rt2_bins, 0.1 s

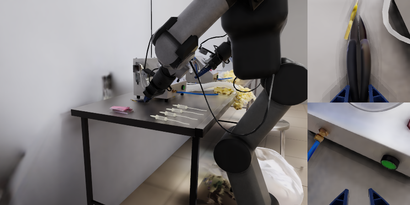R 284 -299 124, 66 35 -67, 47 -89 0, 20. L 460 -40 19, 66 -30 -69, -28 -95 15, 18. Camera -117 952 265, 47 -86 -22, -88 -48 0

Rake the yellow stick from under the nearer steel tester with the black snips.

0 128 128 128 128 128 128 205 130 130 128 131 126 124 255
